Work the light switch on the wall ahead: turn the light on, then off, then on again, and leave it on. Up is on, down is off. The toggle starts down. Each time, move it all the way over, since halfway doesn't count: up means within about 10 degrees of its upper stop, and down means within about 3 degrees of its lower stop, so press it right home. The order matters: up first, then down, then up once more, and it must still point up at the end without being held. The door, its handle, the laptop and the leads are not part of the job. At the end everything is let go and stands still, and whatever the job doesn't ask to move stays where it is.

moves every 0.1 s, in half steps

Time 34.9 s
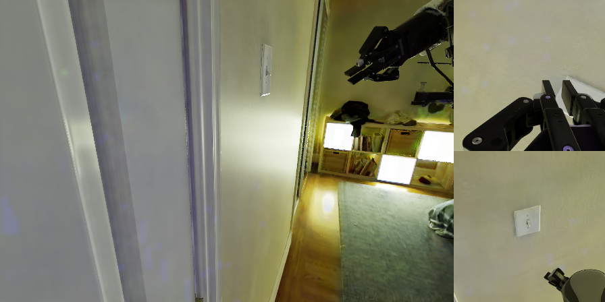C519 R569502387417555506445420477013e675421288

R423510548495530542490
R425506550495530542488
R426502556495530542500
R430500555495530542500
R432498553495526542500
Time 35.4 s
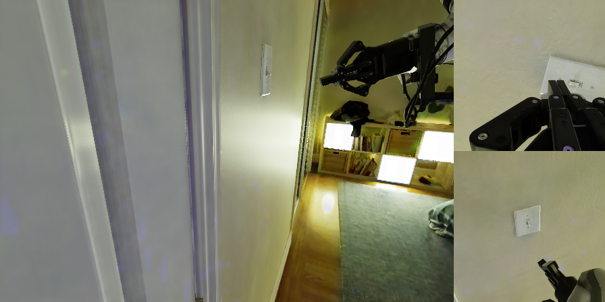C519 R557504392408533520464407490000e666421294

R451498544498518530500
R457498541498518528500
R461492537498518530500
R464490533498518530500
R468492528500518528500
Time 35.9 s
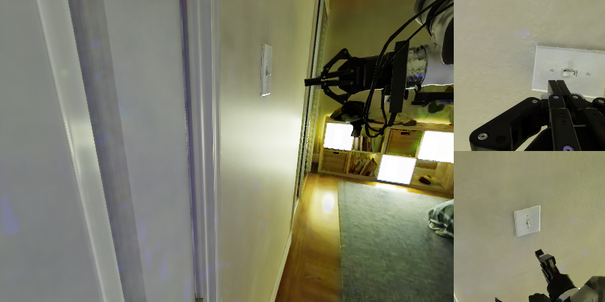C519 R549505397406513531485401498000e656422298

R474494526500518526500
R476494522500516526500
R479494518500514522500
R481496515499510514500
R483496511501506508500
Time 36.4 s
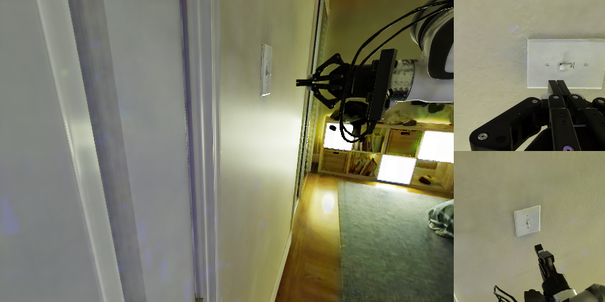C519 R545505400408503539498400501000e650424300

R485494511502504506500
R487490511
R489492509
R489492509
R488492507
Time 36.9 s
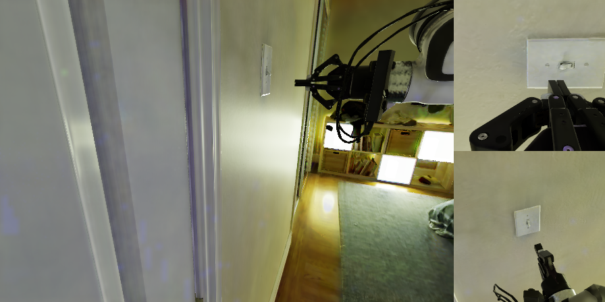C519 R544505400408501540499400501000e649424300

R490492507
R490494505
R494498504
R498500504
hold
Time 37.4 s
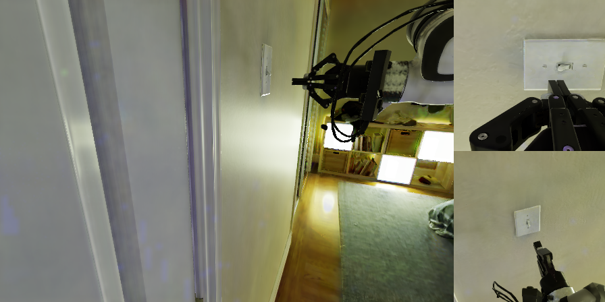C519 R543504401409500540500400500000e648424301

hold
hold
R504498502
R504498502
R504498500
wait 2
